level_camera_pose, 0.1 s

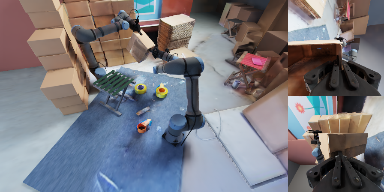R 71 640 1292, -76 0 65, 0 100 0, 0. L -29 518 1396, 66 47 -58, 36 -88 -31, 3. Camera 1034, 0 71 70, 100 0 0
R518660573424500565500600500000 L493629599566547442536412469003

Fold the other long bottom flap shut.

R523653569424500565500600500000 L493624599566547442536412469000
